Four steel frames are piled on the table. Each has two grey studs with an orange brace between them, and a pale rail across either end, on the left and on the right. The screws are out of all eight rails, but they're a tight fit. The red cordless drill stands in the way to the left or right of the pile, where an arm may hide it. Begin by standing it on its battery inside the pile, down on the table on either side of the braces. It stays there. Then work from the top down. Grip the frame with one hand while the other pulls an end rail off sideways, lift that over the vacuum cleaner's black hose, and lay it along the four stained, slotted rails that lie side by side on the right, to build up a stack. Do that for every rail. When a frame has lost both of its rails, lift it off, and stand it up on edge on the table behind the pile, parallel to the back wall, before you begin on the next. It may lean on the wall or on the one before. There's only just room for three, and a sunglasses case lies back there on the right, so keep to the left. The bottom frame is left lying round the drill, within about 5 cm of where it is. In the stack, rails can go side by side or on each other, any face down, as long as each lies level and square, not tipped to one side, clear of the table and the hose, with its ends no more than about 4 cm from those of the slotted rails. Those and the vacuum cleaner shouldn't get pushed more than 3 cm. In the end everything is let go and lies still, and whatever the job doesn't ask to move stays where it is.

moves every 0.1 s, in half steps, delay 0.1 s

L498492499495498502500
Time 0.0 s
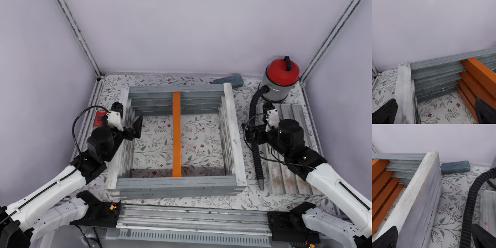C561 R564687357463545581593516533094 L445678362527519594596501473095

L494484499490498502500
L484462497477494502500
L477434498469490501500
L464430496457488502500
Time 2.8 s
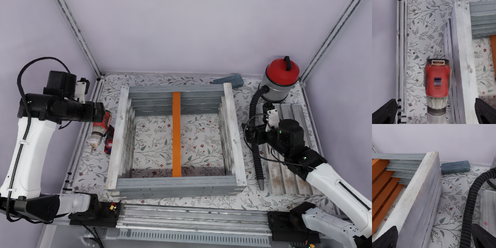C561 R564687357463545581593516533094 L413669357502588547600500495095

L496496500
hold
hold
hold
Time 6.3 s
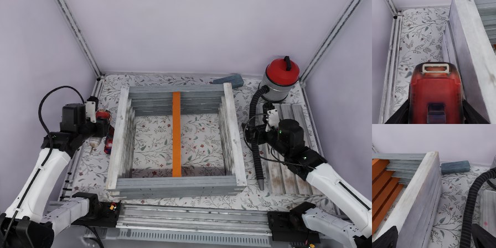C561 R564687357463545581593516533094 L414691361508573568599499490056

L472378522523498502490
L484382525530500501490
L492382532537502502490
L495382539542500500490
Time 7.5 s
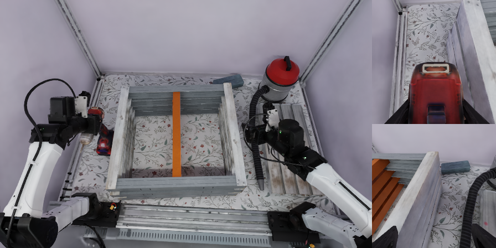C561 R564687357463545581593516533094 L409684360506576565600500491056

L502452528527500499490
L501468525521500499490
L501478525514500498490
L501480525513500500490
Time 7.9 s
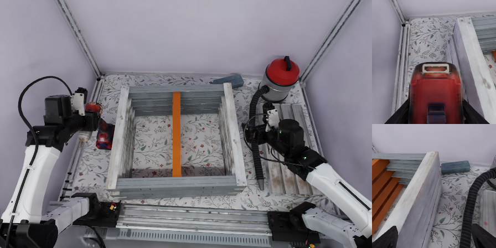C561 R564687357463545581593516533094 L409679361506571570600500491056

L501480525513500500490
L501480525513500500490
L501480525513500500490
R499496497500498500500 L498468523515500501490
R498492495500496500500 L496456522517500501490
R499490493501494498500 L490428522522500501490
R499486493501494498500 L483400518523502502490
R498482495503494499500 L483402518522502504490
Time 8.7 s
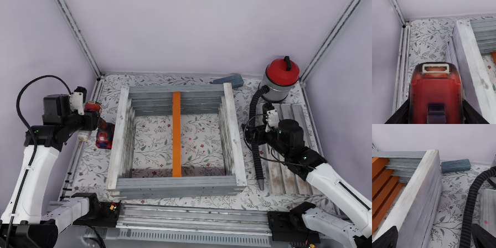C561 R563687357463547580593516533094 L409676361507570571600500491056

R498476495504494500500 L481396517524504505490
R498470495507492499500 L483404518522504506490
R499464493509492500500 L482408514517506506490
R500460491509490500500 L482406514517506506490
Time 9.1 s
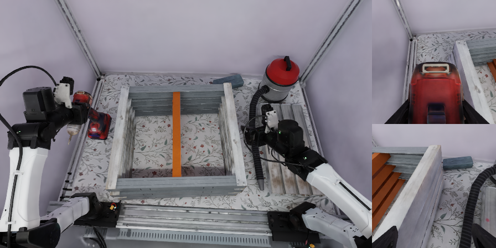C561 R563688356462549579592515536094 L405661360505563577600502491056

R498458490509488500500 L482400516519506507490
R496456489509488500500 L483396517522508506490
R494458489508486497500 L490392517522510506490
R495460487508486497500 L496390518524512505490
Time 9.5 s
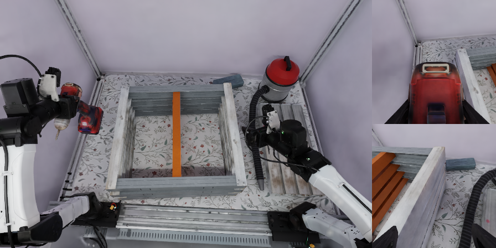C561 R563686354458548577591515540094 L402648359504560580600505491056

R495460487508486497500 L502392519524514505490
R498462486507486499500 L525398518523520502490
R496462485507484499500 L542404518522524499490
R496462485507484499500 L555410519522526499490
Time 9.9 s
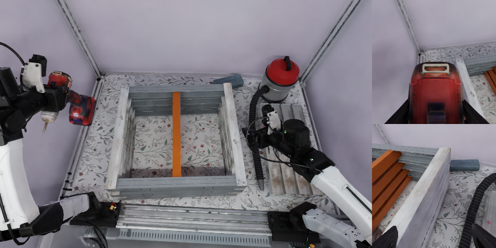C561 R562684352455548575588514545094 L401633358505555583599507489056

R494462484508484497500 L577428521520530496490
R494464484508484497500 L595442523518536495490
R494464484508484497500 L602452523517536492490
R497466483508484497500 L603462526516532490490
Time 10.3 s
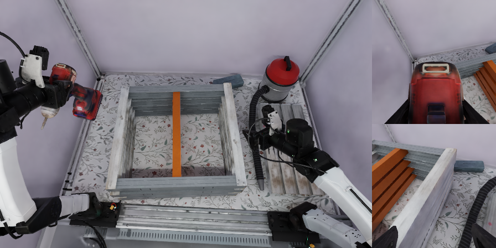C561 R561682350451549572586512550094 L411624356516552584597508477056

R495466482507482499500 L601464530517528488490
R495466482507482499500 L600462532517526488490
R493466481507482499500 L599460533519524487490
R493466481508482497500 L597456534520520485490
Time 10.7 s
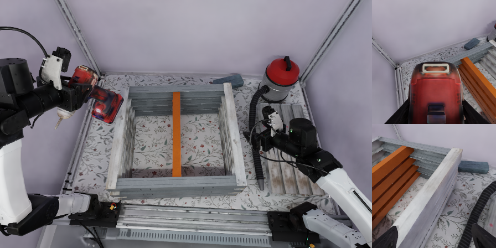C561 R561681348447549569582511556094 L427624354533553578591504459056

R493466481508482497500 L597454534522520486490
R494468480508484497500 L599448533526520483490
R494470480507484499500 L603442531528522482490
R494472480507484499500 L605436530530522479490
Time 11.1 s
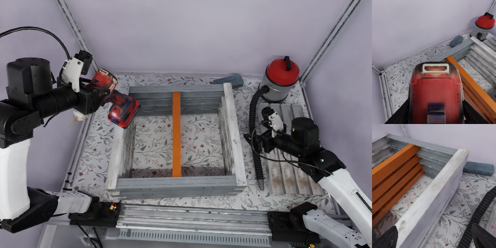C561 R560679346443550565579510561094 L440626351544555571585501447056

R494470480507482499500 L608432524533526478490
R495468482509482500500 L610430521533526476490
R495468482509482500500 L611430517533528476490
R494470480509482500500 L612430511532530475490
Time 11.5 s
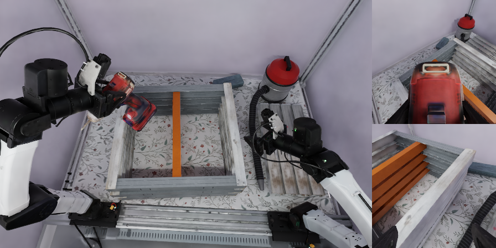C561 R560679343439550562575509566094 L453625348555552565576501435056

R492472479507482499500 L615432505530532474490
R492472479507482499500 L615434501531534472490
R494472480507482499500 L617430491532536471490
R495472478507482499500 L617426482534540470490
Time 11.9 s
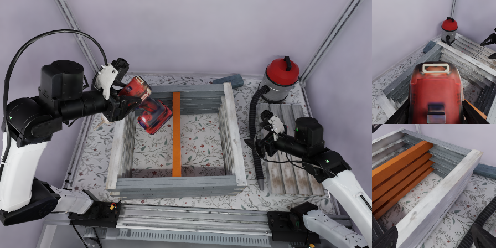C561 R559678341436550558570508571094 L465624343565550557565501424056

R495474478507482499500 L615428481532540471490
R493474477507482499500 L618434480531542472490
R493474477507480499500 L622440480530542474490
R495476478507482499500 L617440478531540472490
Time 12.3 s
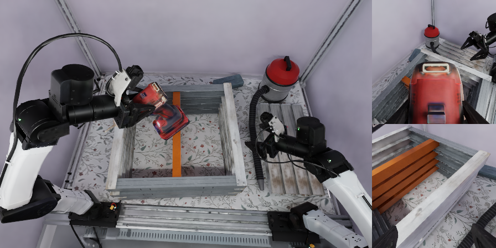C561 R558677339433551554566507575094 L476622336577546545551501414056

R495476478507482499500 L617442478529540472490
R493478477507482499500 L616442475530538470490
R493476477507482499500 L617448473527538471490
R493476477507482499500 L613472485523532475490
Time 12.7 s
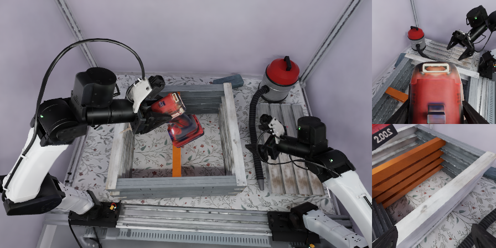C561 R558677336430552550561506579094 L488624331582546533536502407056

R495476478507482499500 L609492494518526480490
R495478478506482501500 L603506502514522484490
R495480478506482501500 L593522513512514488490
R493480477506482501500 L587534521511508492490
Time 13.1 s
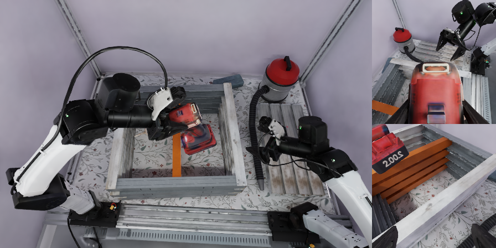C561 R557676334428552546556504583094 L499630327584549523525502403056

R493480477506482501500 L581538525508504493490
R493478477506482501500 L578540526507502494490
R495480478504482500500 L578540528507500494490
R494480480504482500500 L575542529507500494490
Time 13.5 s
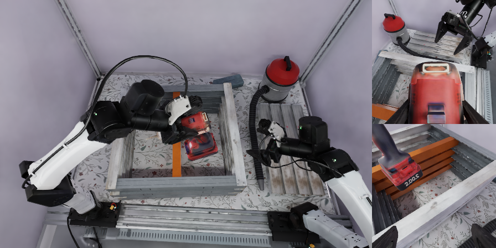C561 R556676332426553542550503586094 L506643329579558520523501403056

R494482480504482500500 L574548526507502494490
R492486479503482499500 L573554523504504495490
R494490480502482501500 L572558521504506497490
R493488481502484501500 L571562513504514500490
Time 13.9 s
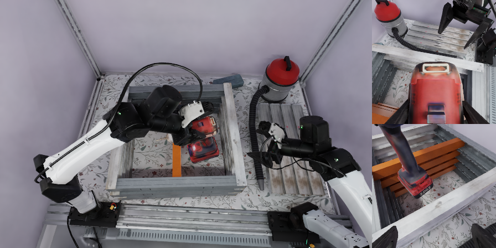C561 R556675330424553538545501589094 L512654332575564518524500403056

R495488482502486501500 L569566508506520501490
R494486484502488501500 L564564501506526501490
R495486487502490501500 L551542495506524496490
R494488489501490503500 L545536488504524495490
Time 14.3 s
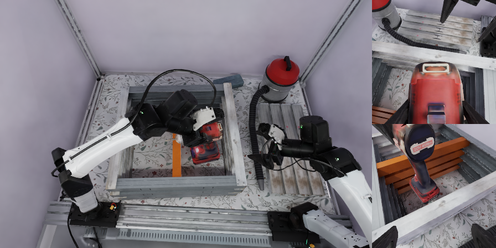C561 R556675328423554535542500591094 L518666334570570515519501402056

R494488489501490503500 L541528484503524493490
R494488489501490503500 L541526484503524493490
R494488489501490503500 L539528483501524494490
R494486490501490503500 L537530482500522496490
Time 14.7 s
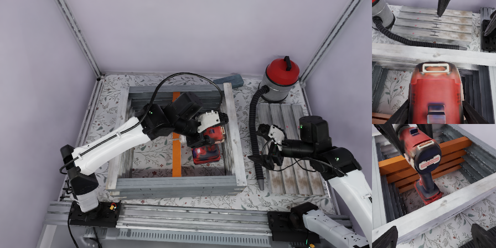C561 R556675327423554533540500592094 L521671335568572511513503401056

R495486491501492503500 L533526482498520495490
R494486493501492503500 L526512481499518493490
R495486491503492504500 L525504481500516491490
R495488491501492503500 L524500478500516491490
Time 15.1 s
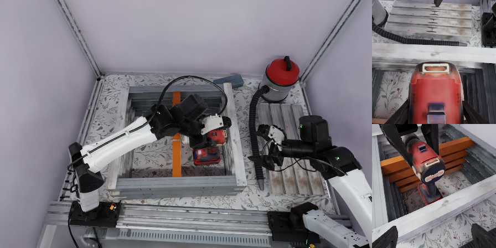C561 R555674327422554532538500592094 L523677335566574508509503400056

R497492492502494501500 L525502479500518491490
R499496493500494500500 L525508479499518493490
R500500496 L525506479497516492490
L521498479498514490490
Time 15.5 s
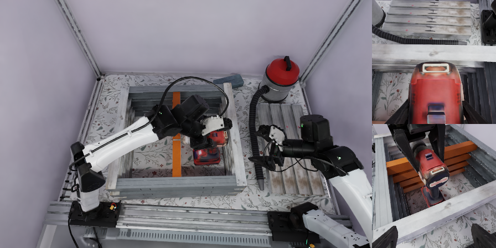C561 R555673326421553530535500594094 L524679335566575507506503400056

L519488478498512490490
L517484477499512488490
L517482477499512488490
L517482477499512488490
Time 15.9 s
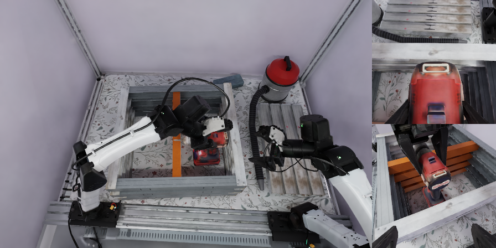C561 R555673325420553529534500594094 L524680335565576506506503400056

L516484479499512488490
L515484487499508488490
L513484491501506489490
L510486498502502492490
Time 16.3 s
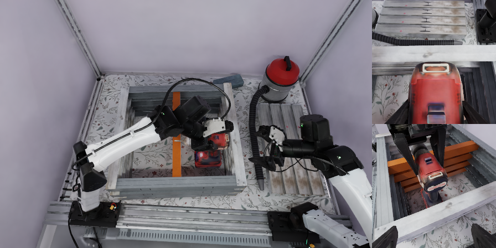C561 R555673325420553529534500594094 L525680333567575502502501400056

L508488502503500493490
L506488507503498493490
L505488509505498494490
L506484510505498494490
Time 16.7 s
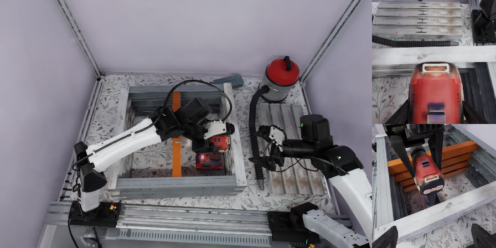C561 R555673325420553529534500594094 L526681331567575499500499400056

L506478510506498492490
L508476511506498492490
L508476511506498492490
L508488511506498492490
L511500510506498492490
L512516508504498491490
L512530508503498493490
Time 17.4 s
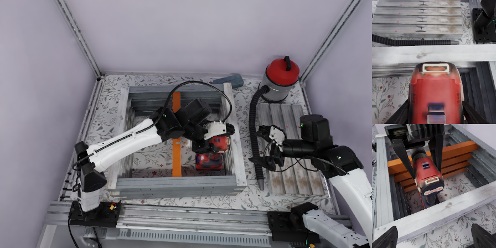C561 R555673325420553529534500594094 L526683331567575499500499400056

L509532504503498493490
L509524504505498494490
L511512505507498490490
L513506506508498488490
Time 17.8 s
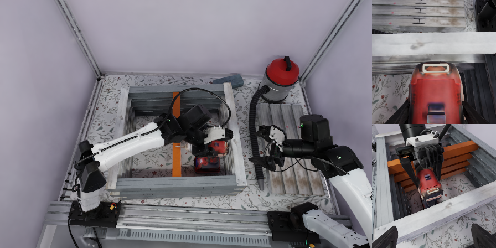C561 R555673325420553529534500594094 L526691331565576499500498400056

L505520504504498497490
L497534501500498504490
L489548499497496512490
L484562497494496517490
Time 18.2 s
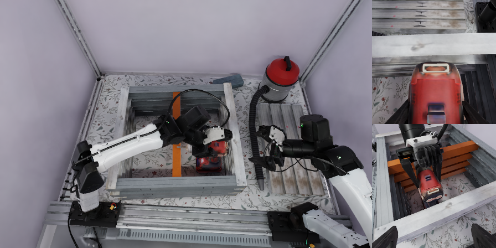C561 R555673325420553529534500594094 L526691331567574500500500400056

L484562497494496517530
L486560498494496517530
L483564499493496519526
L467608491485494537500
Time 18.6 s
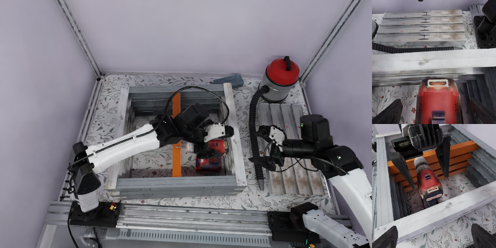C561 R555673325420553529534500594094 L529682332576565503499506400083

L460654490478494552500
L458678491475492559500
L456680490474492561500
L456676490475492559500
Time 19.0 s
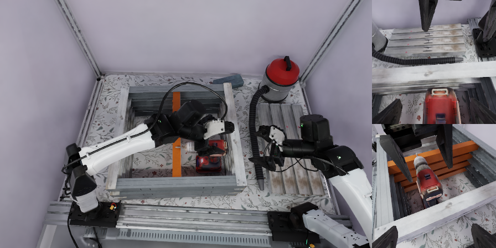C561 R555673325420553529534500594094 L530677333580560505499509400083

L456658486474494554500
L453604482480496542500
L454538481486498524500
L500500500500500500500
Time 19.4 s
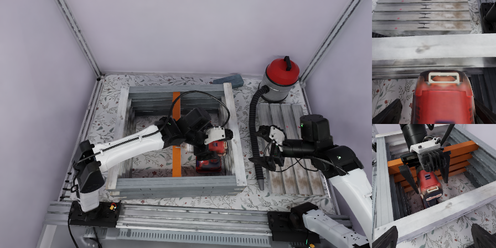C561 R555673325420553529534500594094 L528693333569572503501503400083

L500500500
hold
L495502496
L494506495
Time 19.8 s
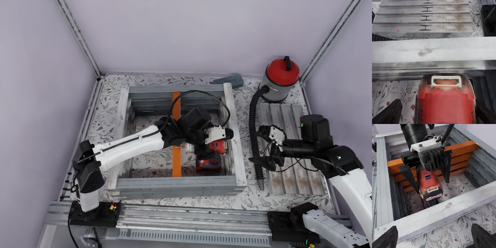C561 R555673325420553529534500594094 L529693334570571504502504400084

L494506493
L490490489499500502500
L484476486501500498500
L475450482503500495500
L466424478504500491500
R490502502501496498500 L457398473507498486506
R480504504501492498500 L447384473508494484506
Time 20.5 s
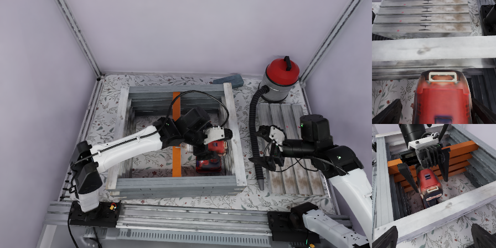C561 R555673325420553529534500594094 L527690333571570505502505400084

R475504506502488496500 L427402481502484490505
R473500505504488497500 L413428492495472496500
R474492503508486497500 L403460505489464504500
R474484503512488499500 L396482515485456508500
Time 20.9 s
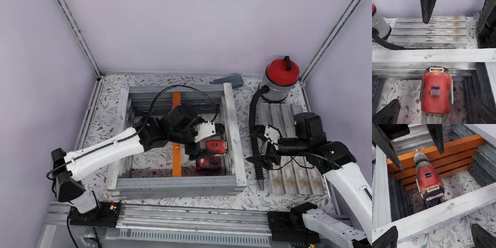C561 R553676326421556524531503595094 L520676330576564511508508401088

R473482505513486500500 L391488526484452510500
R471484504512486499500 L387490533484448510500
R473486505512486499500 L385490532483448508500
R471484504512486499500 L384490530483448508500
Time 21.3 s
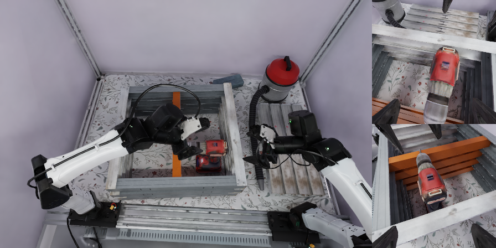C561 R550677327420557521527502596094 L507674333571568522527502404088

R473484505512488499500 L383494529483448508500
R471484504512486499500 L385496528485446508500
R471486504512486499500 L384502525482446509500
R471486504512486499500 L382504524482446509500
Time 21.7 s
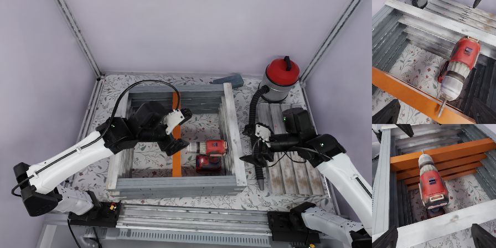C561 R547677328420557517522501598094 L493672337563570533549497413088

R472486502512486499500 L382508524482448509500
R472486502512488499500 L381512523482448509500
R473486505512488499500 L382514520482448509496
R471486504509486500500 L383516518482448509500
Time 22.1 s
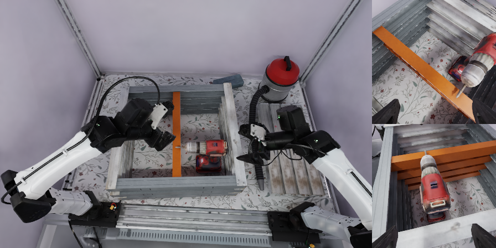C561 R544678328420558514517500599094 L480672342553574542568493427088

R473486505509486500500 L384518516482448509500
R472488502509486500500 L382520515481448511500
R472488498509486500500 L383522514481448511500
R470488497509484500500 L384524512482450509500
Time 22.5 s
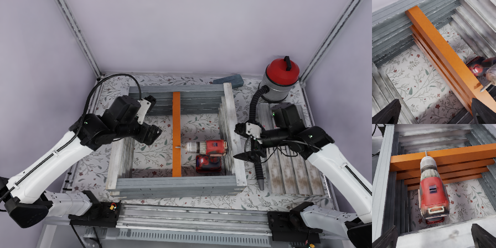C561 R541678330420559511513499599094 L466674346540578547583490445087

R470486499509484500500 L385526510482450509493
R471488500509486500500 L386528508482450509493
R473488496507486499500 L391526506484452510493
R478488494507488499500 L399528503485456508500
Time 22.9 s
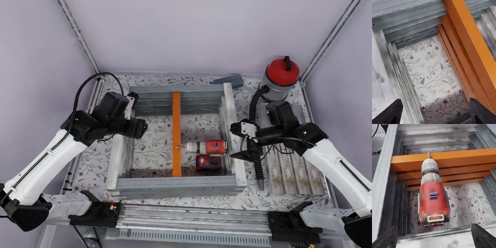C561 R538679331420560508508497600094 L452677350527583549594489467081

R482488496506490501500 L417524498487464509500
R486490493504490500500 L427518495488470507495
R486490491504492500500 L436514494490474506495
R486490491504492500500 L439516493490476506500
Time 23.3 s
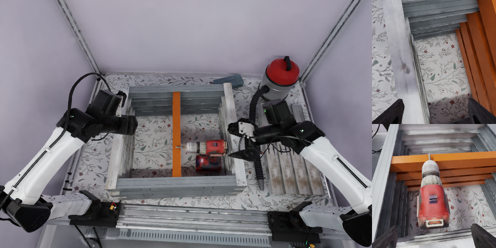C561 R536679332421560507506496600094 L442681353518586549598489483077

R486490491504492500500 L444516491490478506500
R486490491504492500500 L450514488490482506500
R486490493504492500500 L455512488493484506500
R486490491504492500500 L457512489492484507500
